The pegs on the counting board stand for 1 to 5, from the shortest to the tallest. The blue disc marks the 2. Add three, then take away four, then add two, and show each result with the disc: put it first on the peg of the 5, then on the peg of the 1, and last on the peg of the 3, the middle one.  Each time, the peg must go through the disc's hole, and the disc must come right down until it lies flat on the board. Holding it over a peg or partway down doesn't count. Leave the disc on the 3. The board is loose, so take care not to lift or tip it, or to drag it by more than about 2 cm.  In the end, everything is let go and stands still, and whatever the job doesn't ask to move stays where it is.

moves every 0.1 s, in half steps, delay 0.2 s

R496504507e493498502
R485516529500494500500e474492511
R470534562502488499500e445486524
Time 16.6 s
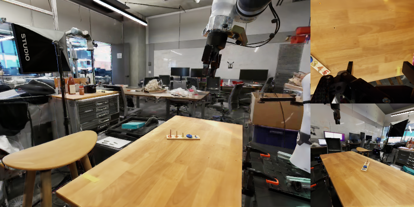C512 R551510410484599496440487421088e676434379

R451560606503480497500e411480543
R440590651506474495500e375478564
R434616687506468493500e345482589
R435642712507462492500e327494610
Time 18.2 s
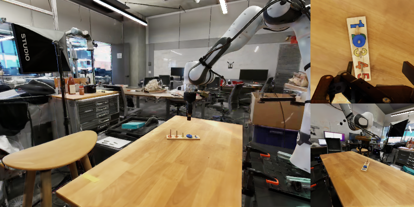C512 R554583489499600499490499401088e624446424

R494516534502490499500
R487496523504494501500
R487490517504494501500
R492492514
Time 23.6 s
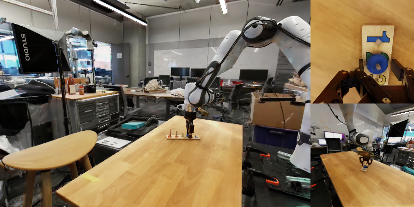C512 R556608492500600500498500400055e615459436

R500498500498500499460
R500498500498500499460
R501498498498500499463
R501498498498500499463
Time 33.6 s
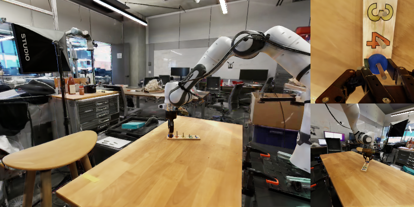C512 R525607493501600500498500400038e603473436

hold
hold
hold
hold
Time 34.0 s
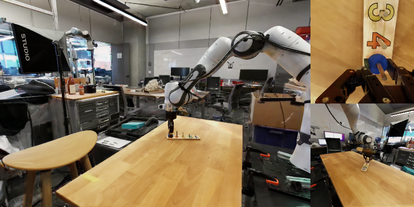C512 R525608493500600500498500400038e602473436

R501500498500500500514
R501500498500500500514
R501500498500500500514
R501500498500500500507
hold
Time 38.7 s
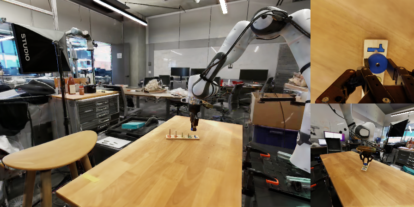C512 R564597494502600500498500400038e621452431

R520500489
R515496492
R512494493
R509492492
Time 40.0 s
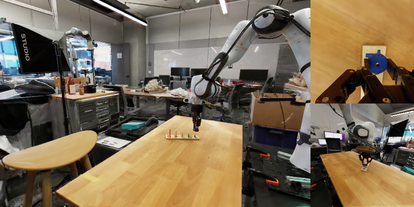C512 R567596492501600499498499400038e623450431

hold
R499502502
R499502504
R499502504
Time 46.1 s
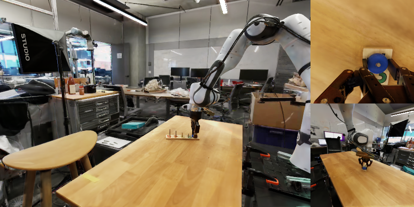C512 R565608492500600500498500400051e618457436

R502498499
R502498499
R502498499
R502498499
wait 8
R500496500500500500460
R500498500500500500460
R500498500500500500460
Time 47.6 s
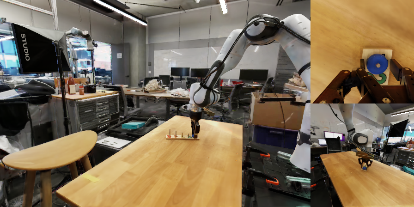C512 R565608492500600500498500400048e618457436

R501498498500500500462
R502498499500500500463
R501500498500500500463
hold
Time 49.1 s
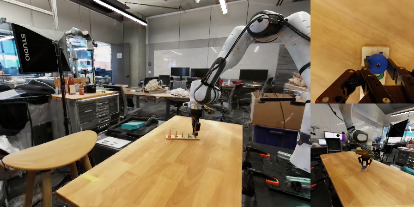C512 R566602492500600500498500400038e620453433

R437454503500502500490
R437468503
R431482501
R434494500497502497490
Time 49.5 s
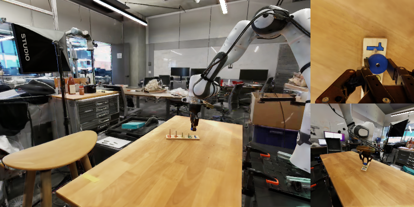C512 R560594493499600501497501400038e621451430

R437502503
R447510503
R453518505
R457524506
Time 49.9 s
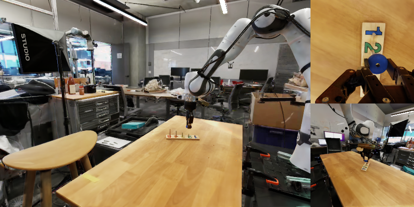C512 R553591492499600501496501400038e620451430

R459526505
R459524505
R463522504497502497490
R466524503
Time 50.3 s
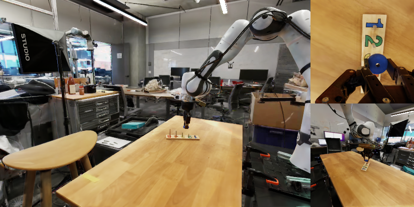C512 R549593493499600501496501400038e618453430

R470528502
R475530501
R477526502
R479520502
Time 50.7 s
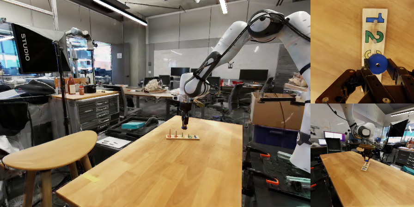C512 R547594493499600501495501400038e616455431

R480516503
R480514503
R483514501
R485514502
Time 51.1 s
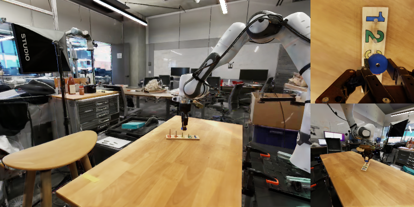C512 R547595493499600501495501400038e615456432

R489510501
R496506501
R499502502
hold
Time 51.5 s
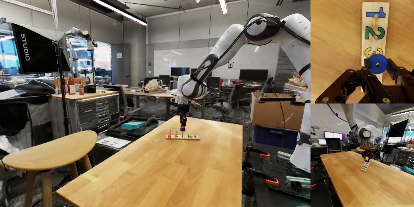C512 R545597493500600500495500400038e614458432

R502496501
R504496499
R504496499
R504496499
R502496499
R503496497
R503496497
R503496497
R503502497
R504506495
R504510495
R504514495
R503516497
R503518497
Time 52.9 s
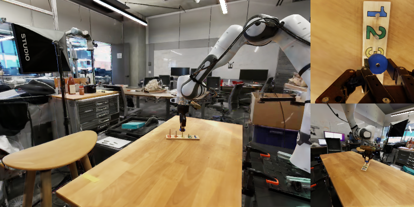C512 R545598493501600500495500400038e613458433

R501518498
R500520500
R498520501
R498520501
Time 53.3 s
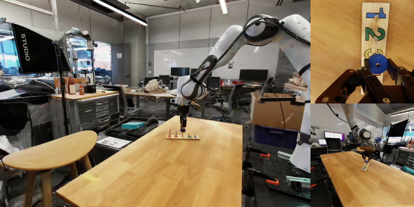C512 R545598493501600499495499400038e613459433

R496520501
R495520503
R494518505
R493516504
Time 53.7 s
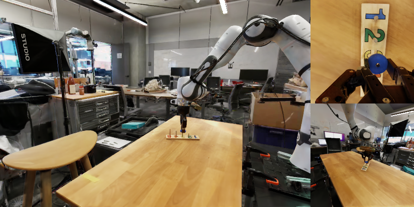C512 R546599492502600499495499400038e613459433

R493514504
R492514506
R493512504
R495510503
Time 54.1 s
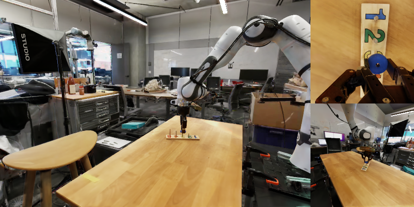C512 R546600493501600499495499400038e613459433

R498506501
hold
hold
R498496499
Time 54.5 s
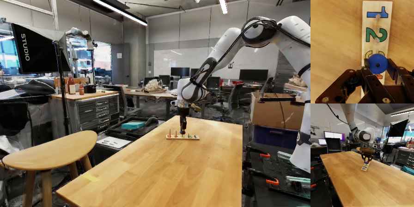C512 R545602493500600500495500400038e612460434

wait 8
R502504501
R502512501
R502518501
R501524498
R501530498
R498532499
R498532501
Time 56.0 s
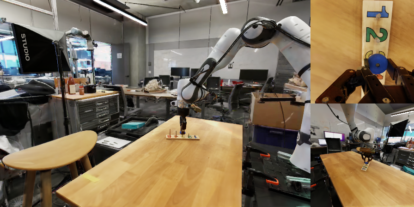C512 R545603493501600500495500400038e612461434

R497532503
R496526505
R494520505
R494514505
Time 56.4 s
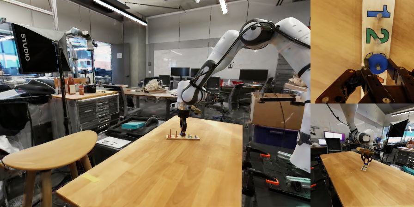C512 R546606492501600500495500400038e611462435

R494512505
R494510505
R494510505
R494510505
R497508503
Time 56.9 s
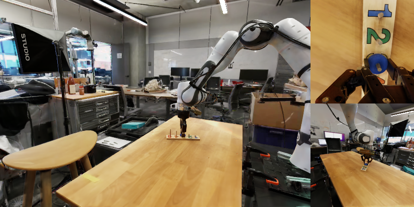C512 R545607493501600500495500400038e610463435

R498506501
hold
hold
hold
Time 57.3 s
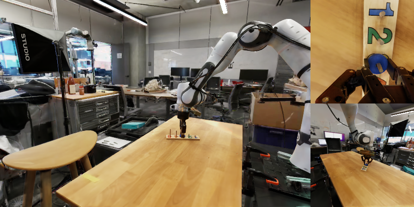C512 R545608493500600500495500400038e610464436

hold
R500498500500498500540
R500498500500498500540
R500490500500500500540
R502482499500500500540
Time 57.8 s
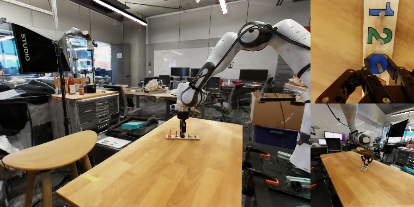C512 R545608493500600500495500400045e610464436

R502460499500500500534
R503440497500500500526
R506412495498500499517
R511394491497500497508
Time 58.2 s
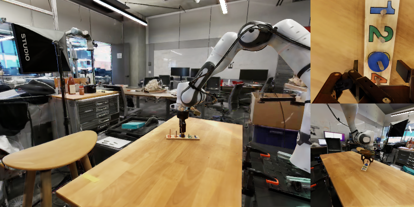C512 R544606494499600501495501400080e611463435

R517392486
R519400485
R522422481
R523442479
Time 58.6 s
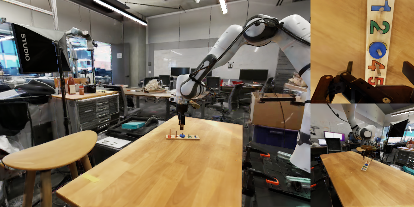C512 R542593496499600502495501400089e614458432

R525464478
R525480478
R525486478
R525490480
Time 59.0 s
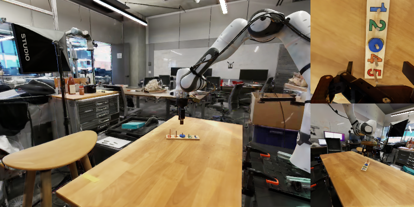C512 R542587496499600502495502400089e616454430

R523488479
R522488481
R519486485
R513488489
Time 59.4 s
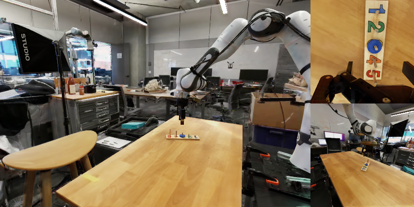C512 R543587494500600501495501400089e616454430

R508492494
R505498497
hold
R499504502
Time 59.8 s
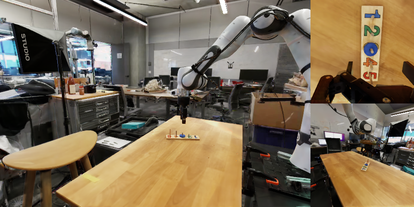C512 R545585493501600500495500400089e618452429

R497504503
R496502505
R496502505
R496502505
R495502503
R495502503
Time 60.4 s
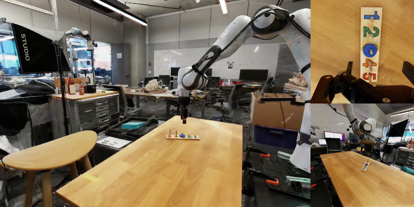C512 R546585493501600500495500400089e618452428

R493502502
R493502502
R495502503
R495502503
R497502503
R497504503
R497504503
R497504503
R498504501
hold
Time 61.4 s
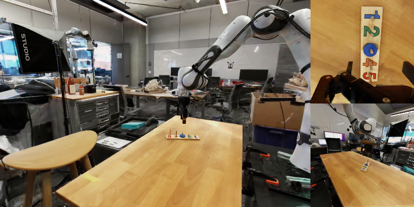C512 R545585493501600500495500400089e618452429

hold
hold
hold
hold
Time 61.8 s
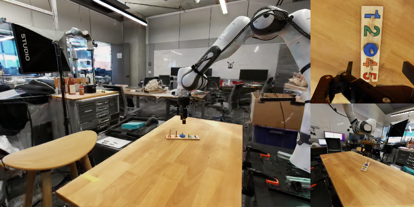C512 R545585493501600499495499400089e618452429

hold
hold
hold
hold
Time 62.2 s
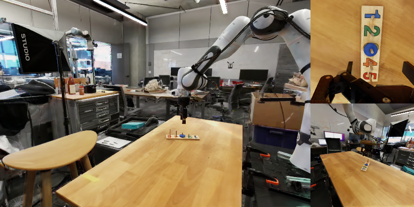C512 R545585493501600499495500400089e618452429

hold
hold
hold
hold
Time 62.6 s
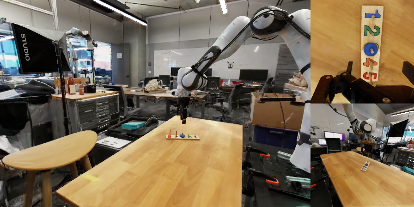C512 R545585493500600500495500400089e618452429

hold
hold
hold
hold
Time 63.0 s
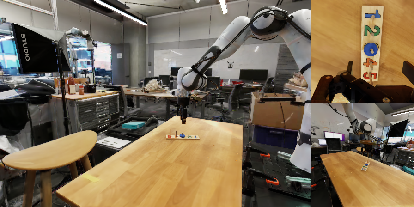C512 R545585493500600500495500400089e618452429

done
